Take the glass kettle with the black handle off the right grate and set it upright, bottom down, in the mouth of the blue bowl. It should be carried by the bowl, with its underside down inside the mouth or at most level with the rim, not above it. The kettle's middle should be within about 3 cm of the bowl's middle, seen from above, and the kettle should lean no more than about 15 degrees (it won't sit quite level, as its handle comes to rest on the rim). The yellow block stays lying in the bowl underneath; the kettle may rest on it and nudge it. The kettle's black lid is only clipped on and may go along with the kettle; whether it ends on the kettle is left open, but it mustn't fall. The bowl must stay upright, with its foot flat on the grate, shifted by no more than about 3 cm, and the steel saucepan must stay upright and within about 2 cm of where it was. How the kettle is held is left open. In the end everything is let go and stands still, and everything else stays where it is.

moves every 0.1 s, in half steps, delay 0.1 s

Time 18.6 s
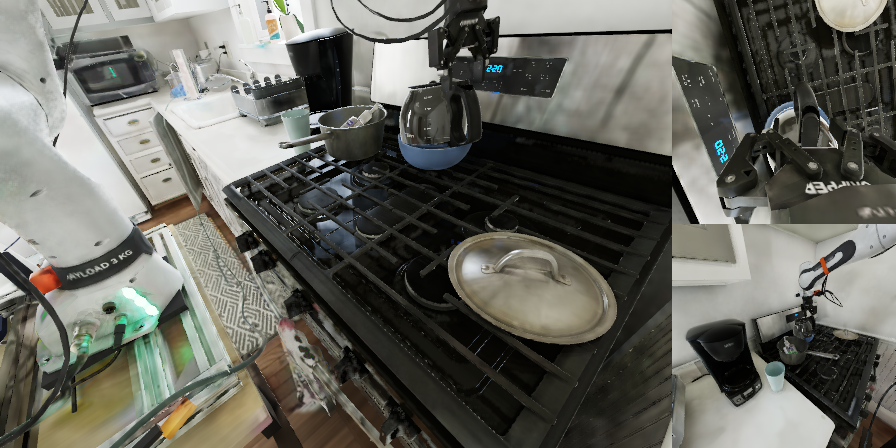C538 R559534397507598483408500461075e448450354

R489386491
R491414491499498506500
R491436491499496508500
R491462495501494508500
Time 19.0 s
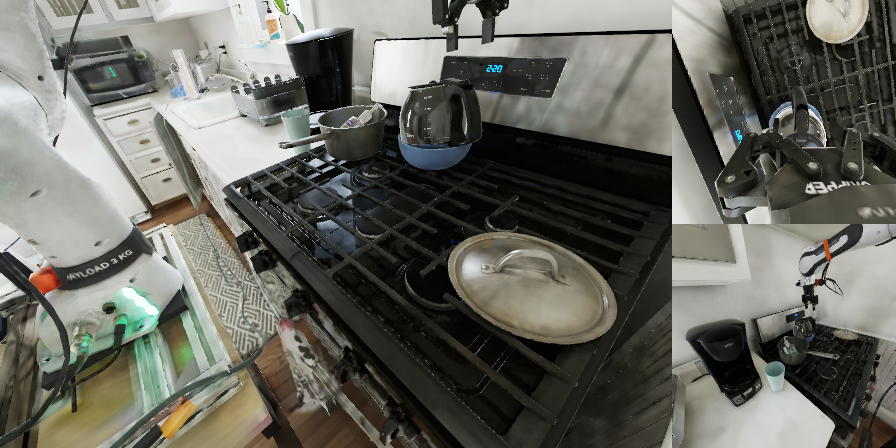C538 R559520395508598482407500463075e447449354

R492478497501494508500
R490488499501494508500
R488492501501494508500
R488492503501494508500
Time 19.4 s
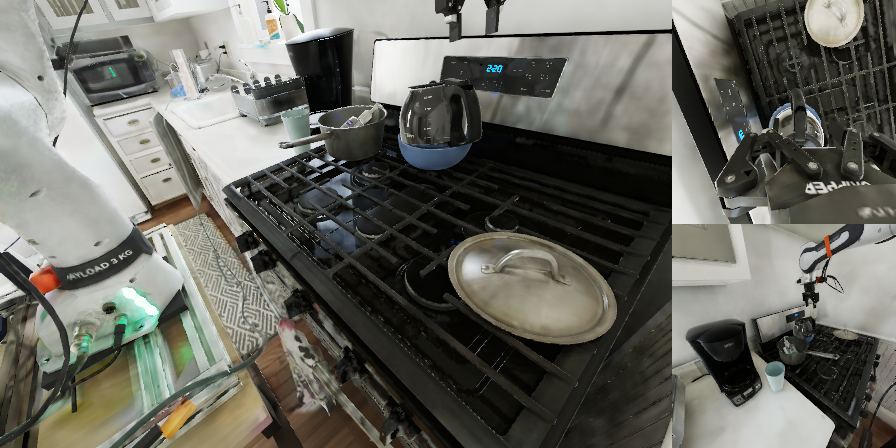C538 R560518395508598482407500463075e447449353

R488492503501494508500
R490494505501496506500
R495496507
R499500506
